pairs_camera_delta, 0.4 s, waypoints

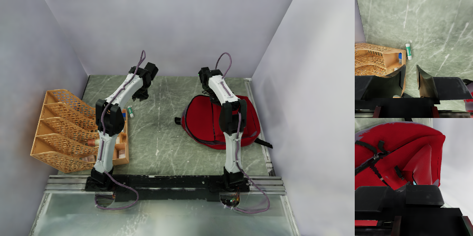R 257 -78 1036, 59 28 76, 80 -5 -60, 0. L -228 -109 1025, -41 14 90, 91 -2 42, 31. Camera 960, 3 -52 -85

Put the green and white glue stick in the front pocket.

R: position x=+0 y=+0 z=+0 | L: position x=-29 y=+36 z=+33 rotation rx=+0.4 ry=-5.7 rz=-3.7 grip=+1
